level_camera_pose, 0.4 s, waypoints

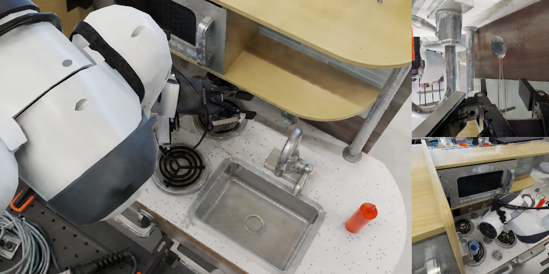R 89 768 530, 94 35 5, -5 -3 100, 43. Camera 911, 0 86 51, 100 0 0
R522692382594535505495497600043

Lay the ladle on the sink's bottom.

R532697384598520501499500600044
